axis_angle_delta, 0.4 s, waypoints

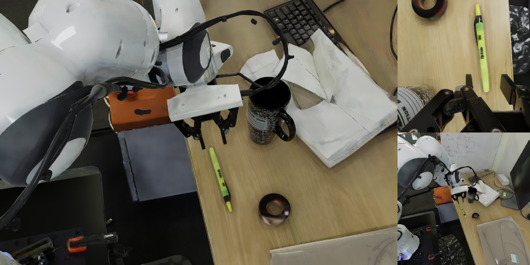R 454 231 79, 16 -34 -93, -98 3 -18, 43. Camera 318 -324 1011, 10 53 -84, 98 -19 0

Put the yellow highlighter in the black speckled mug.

position: 0.1 1.6 -1.0; rotation: -0.19 0.87 0.46 12.4; gripper: 4.2
